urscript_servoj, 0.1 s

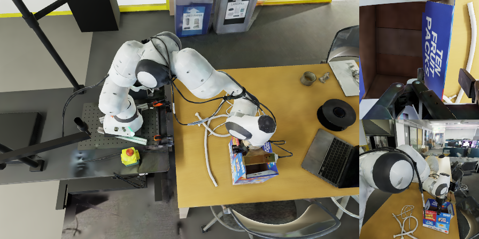R joints -11 27 -13 -108 9 133 -123, 578 -242 231, -2 2 -100, -100 -6 2, 52. Camera 259 -599 1319, 2 45 -89, 100 -4 -1
servoj([-0.1845, 0.4754, -0.2320, -1.8844, 0.1634, 2.3164, -2.1400])
rq_move(103)

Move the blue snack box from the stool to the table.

servoj([-0.1758, 0.4774, -0.2302, -1.9283, 0.1661, 2.3895, -2.1285])
